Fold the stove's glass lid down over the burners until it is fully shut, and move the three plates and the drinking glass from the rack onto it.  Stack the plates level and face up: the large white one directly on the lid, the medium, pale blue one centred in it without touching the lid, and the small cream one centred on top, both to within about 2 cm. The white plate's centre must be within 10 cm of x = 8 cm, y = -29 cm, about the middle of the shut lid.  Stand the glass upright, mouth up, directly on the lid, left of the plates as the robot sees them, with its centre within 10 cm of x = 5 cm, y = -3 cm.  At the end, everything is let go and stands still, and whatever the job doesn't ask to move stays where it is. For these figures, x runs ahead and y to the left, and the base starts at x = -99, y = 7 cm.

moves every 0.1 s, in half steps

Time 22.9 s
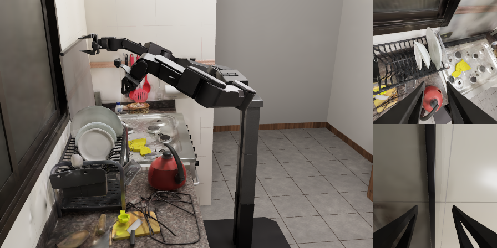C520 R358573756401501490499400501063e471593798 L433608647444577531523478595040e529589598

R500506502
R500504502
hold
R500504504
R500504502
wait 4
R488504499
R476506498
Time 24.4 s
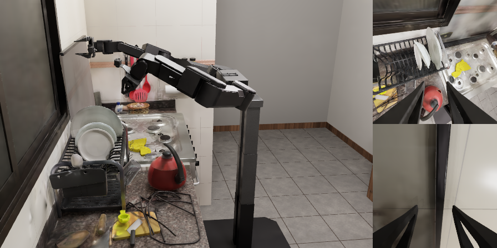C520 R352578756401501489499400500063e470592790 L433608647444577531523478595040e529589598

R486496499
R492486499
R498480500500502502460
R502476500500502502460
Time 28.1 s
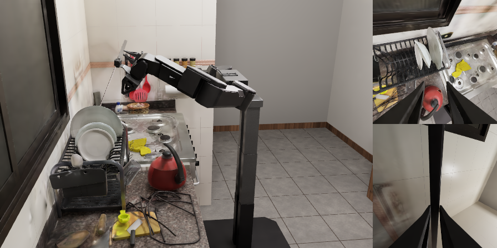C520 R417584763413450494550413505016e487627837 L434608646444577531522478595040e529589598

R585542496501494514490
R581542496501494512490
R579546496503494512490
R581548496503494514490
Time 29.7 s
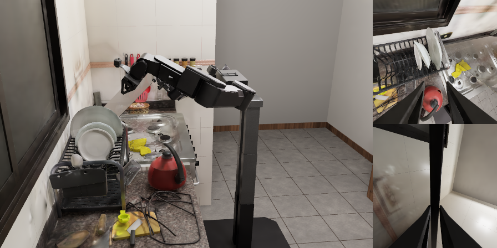C520 R457610767435424495576435507016e503647847 L433608647444577531523478595040e529589598

R522524498500496500490e516526503
R520524498502496500490e518528504
R518522500500498500490
R516518499500498500490
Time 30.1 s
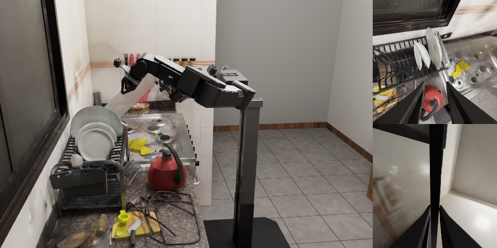C520 R460613767437423495577437507016e505650847 L433608647444577531523478595040e529589598

R516518499500498502490
R514516499
R508512499
R504510498e508514501
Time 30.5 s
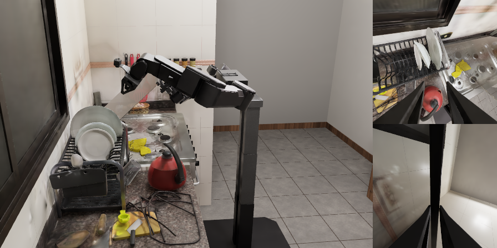C520 R461614767438422495578438507016e506651847 L433608647444577531523478595040e529589598

R504510498e508514501
R504508498
R502506498
R502506498
R502506498
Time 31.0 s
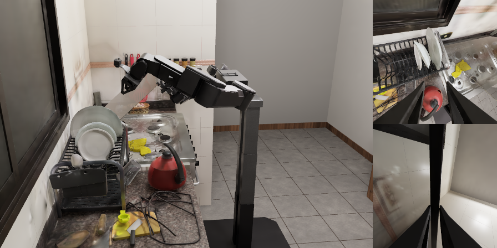C520 R461614767438422494578438507016e506652848 L433608647444577531523478595040e529589598

R502506498
R502506498
R500504498
R500504498
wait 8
R500504498500500500514
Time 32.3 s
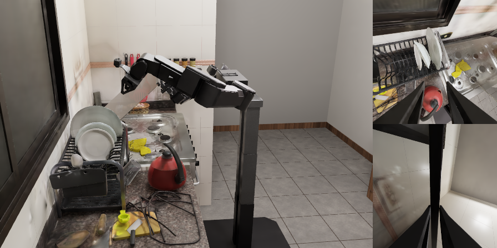C520 R461615767438422494578437507016e507653847 L433608647444577531523478595040e529589598

R500504498500500500509
R500502498500500500508
R500496504
R500494504
R500494504
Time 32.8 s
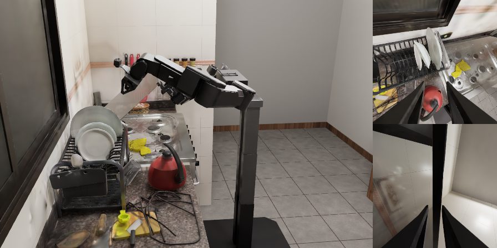C520 R461616766437423494577436507024e507652848 L433608647444577531523478595040e529589598

R505502514505498490540
R510508525510494479540
R516504540513492471540
R516502542515490467527
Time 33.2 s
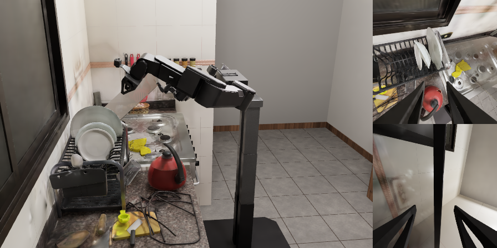C520 R462617770425436486564424508074e514644854 L433608646444577531523478595040e529589598

R514494540513488469516
R510488539513488469505
R504484539513490469500
R504474541513490471500
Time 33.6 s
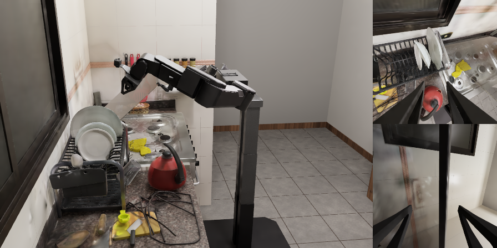C520 R462619777412462472538408507084e529627863 L433608646444577531523478595040e529589598

R502472538511490473500
R502474540511490473500
R496478540511490473500
R492478543511492473500
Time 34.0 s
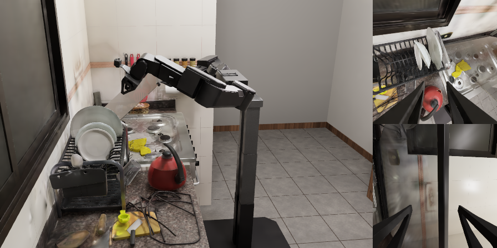C520 R462619781410488459511401504084e546612865 L433608646444577531523478595040e529589598

R486480545507492473500
R477478552506494474500
R471482555505496472500
R467480555503496472500
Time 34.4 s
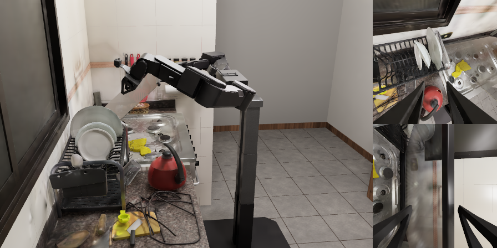C520 R460620787415514449484401499084e555607865 L433608646444577531523478595040e529589598

R465482553503494472500
R463478553501494472500
R463480547497494472460
R464482539495492473460
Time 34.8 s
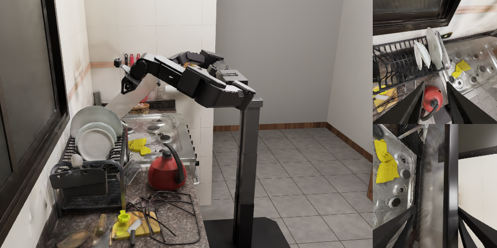C520 R456620793426535443462408494061e554610866 L433608646444577531523478595040e529589598

R487502533495498485460
R507526529496504498480
R536556522
R549568517506504497500
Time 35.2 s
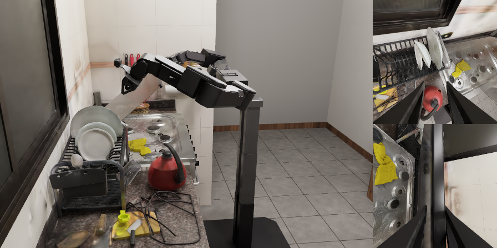C520 R457619796425530440464407498030e558607865 L434608646444577531523478595040e529589598

R551580509504502496500e562428478
R555590509505502494500e553432477
R545578508505502488500
R542576506503500490500
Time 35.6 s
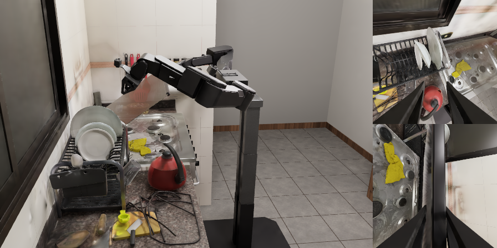C520 R465630798424529441466406497031e567596862 L434608646444577531523478595040e529589598

R539570508
R539562508501502494500
R539568508503504494500
R539570508
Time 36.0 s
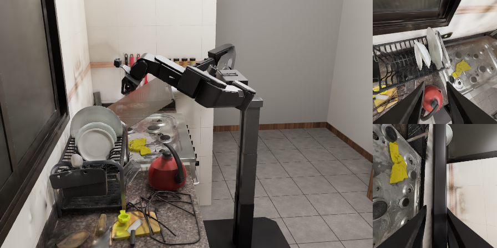C520 R471639798424526441470405497031e568594861 L434608646444577531523478595040e529589598

R535562507501502494500
R535568507499502492500
R535566507500502500500
R531558507
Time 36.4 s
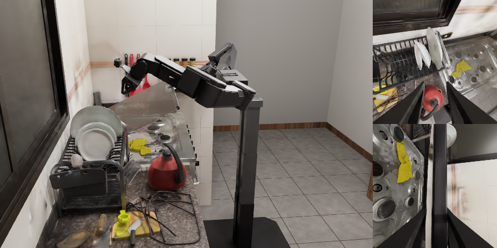C520 R476650799423526441471404497031e566594861 L434608646444577531523478595040e529589598

R532566505499502494500
R529564507
R523564508499502494500
R521568508498502496500
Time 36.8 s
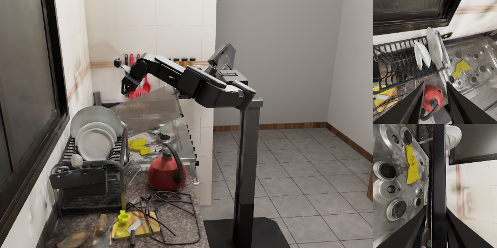C520 R482659799423524441472404497031e562596862 L434608646444577531523478595040e529589598

R521572510500502502500
R517570510
R515572511502502496500
R519574512502502502500
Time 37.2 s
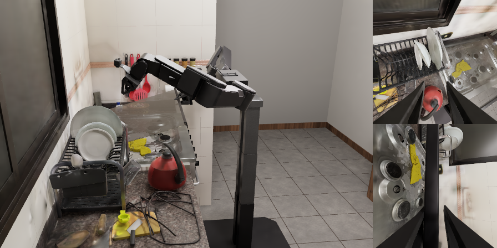C520 R485668799422521441476403498031e555602864 L434608646444577531523478595040e529589598

R517572510
R513572511502500496500
R515572513504502504500
R513570509
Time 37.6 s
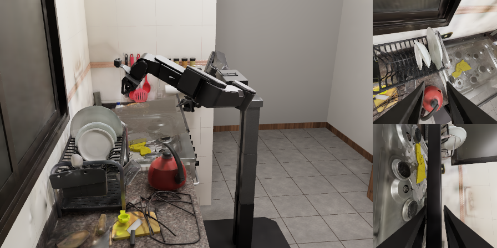C520 R488680799421519441478403498031e545611865 L434608646444577531523478595040e529589598

R513576507502500496500
R511572513502502502500
R511570509
R509564507504498498500
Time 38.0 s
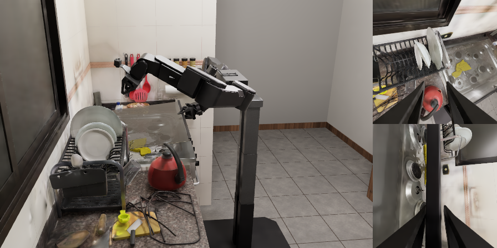C520 R490690799421518441479402499031e535621864 L434608646444577531523478595040e529590598

R507556511
R507568511502500500500 L491516507504500498500
R510568505502498502500 L480530516508500499500
R507548507504500500505e492540495 L469554525515498495500
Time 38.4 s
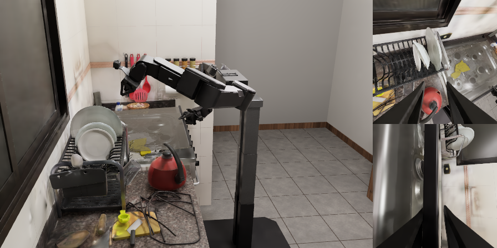C520 R492700800421516441481402499031e529629863 L432611648444575534523474594040e528591598

R503526506504500498505e508516501 L461562532517498494500
R497506512 L463552527513500495500
R502496518 L463548525514498497500e461542506
R514498525 L462546522516496500500e461550504
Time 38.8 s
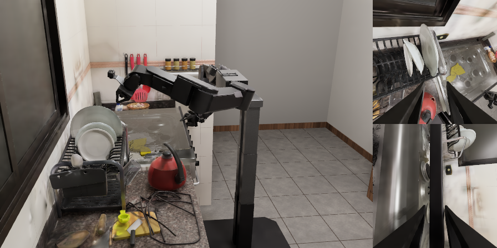C520 R493701799421516441480402500035e529631863 L425621654445572541522464591040e521596600

R519500532 L465550525516498498500
R513502529 L474534516510498497500
R521506530506502497500 L479522512508498499500
R525504531 L479518512508498499500
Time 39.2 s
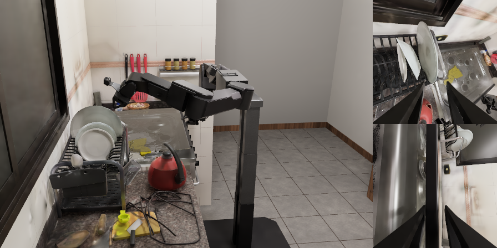C520 R496699802421515441482402500035e531630863 L421627656445570545520459589040e517601601

R527506533 L483526512506500497500e477536506
R521508530 L483522510506500499500e480538504
R518506526 L485516509508498499500
R518506526 L487514507
